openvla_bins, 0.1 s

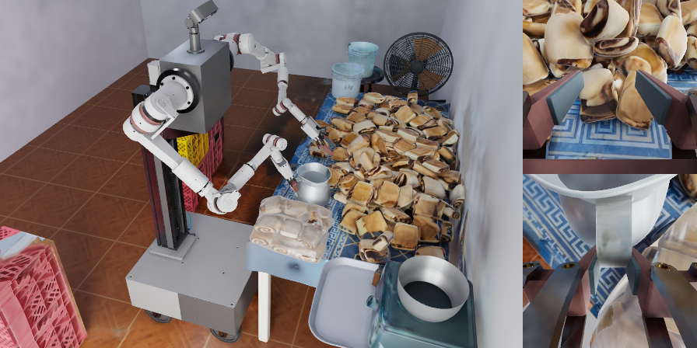R 145 58 2052, 38 62 69, 46 53 -72, 24. L 343 -119 2227, 70 69 19, -32 54 -78, 60. Base. Head 0 52. Camera 1324, 0 -83 -56

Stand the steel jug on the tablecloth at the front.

129 128 129 128 129 128 0 128 128 128 128 128 128 198 128 128 128 128 128
